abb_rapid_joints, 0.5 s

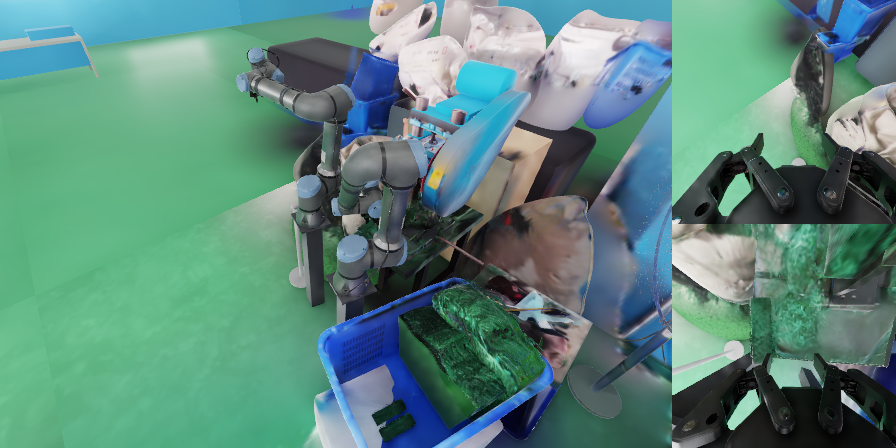R joints -17 -87 -150 -25 81 52, 258 34 70, 19 8 -98, 34 -94 -1, 67. L joints 25 -83 -93 -72 71 41, -20 796 478, 15 46 -88, 94 -35 -3, 87. Camera -424 -998 1151, 32 68 -66, 91 -42 0
T_ROB_R: MoveAbsJ [-16.7,-87.2,-149.8,-24.9,81.1,52.3], vmax, fine, tool0;
T_ROB_R: g_MoveTo 67.1;
T_ROB_L: MoveAbsJ [24.8,-82.7,-92.9,-72.3,71.1,41.0], vmax, fine, tool0;
T_ROB_L: g_MoveTo 87.3;

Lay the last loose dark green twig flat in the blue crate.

T_ROB_R: MoveAbsJ [-13.8,-100.1,-143.3,-17.1,77.1,52.9], vmax, fine, tool0;
T_ROB_R: g_MoveTo 66.6;
